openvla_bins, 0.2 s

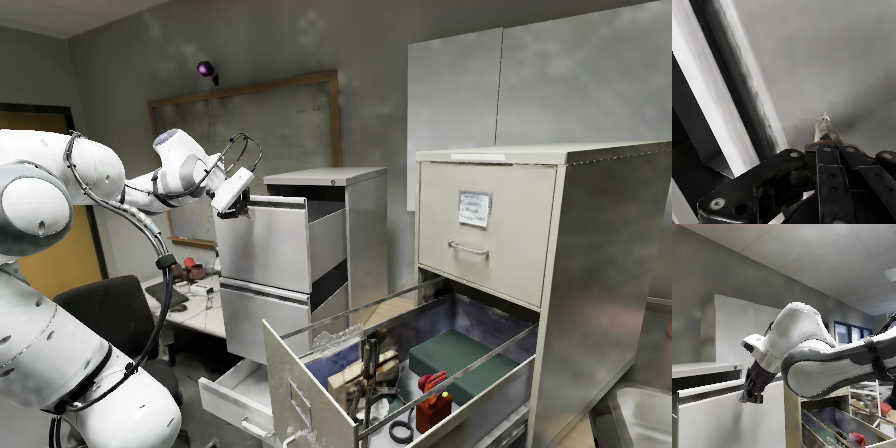R -283 -30 1040, 35 51 78, -58 78 -25, 0. Camera 806, -4 -97 -24

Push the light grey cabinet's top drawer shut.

128 128 128 128 128 128 0
